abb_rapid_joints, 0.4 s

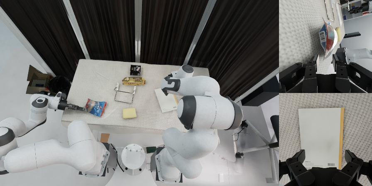R joints -58 4 54 -148 3 151 -69, 447 -261 105, 1 8 -100, 32 -94 -7, 85. L joints 115 65 -57 -126 11 103 7, 294 408 47, -2 -94 -34, -23 -32 92, 30. Camera -122 -34 1190, 45 1 -89, 7 -100 2
T_ROB_R: MoveAbsJ [-57.7,4.1,54.3,-148.0,2.6,150.9,-69.4], vmax, fine, tool0;
T_ROB_R: g_MoveTo 84.7;
T_ROB_L: MoveAbsJ [114.8,65.0,-56.5,-125.7,11.2,103.0,6.8], vmax, fine, tool0;
T_ROB_L: g_MoveTo 30.3;

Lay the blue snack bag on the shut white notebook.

T_ROB_R: MoveAbsJ [-61.3,-4.0,52.5,-143.0,15.2,137.7,-84.4], vmax, fine, tool0;
T_ROB_R: g_MoveTo 84.9;
T_ROB_L: MoveAbsJ [114.2,64.5,-55.9,-127.1,10.9,104.9,7.2], vmax, fine, tool0;
T_ROB_L: g_MoveTo 30.1;
